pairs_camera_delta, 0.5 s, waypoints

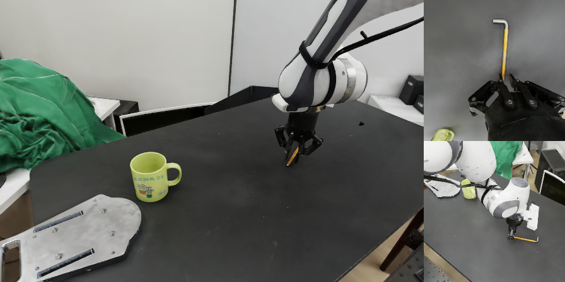R 243 49 778, -3 83 55, 85 32 -43, 24. Camera 492, 3 -83 -56

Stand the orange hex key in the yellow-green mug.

position x=-4 y=+5 z=+9 rotation rx=+0.0 ry=+1.0 rz=+0.4 grip=+1
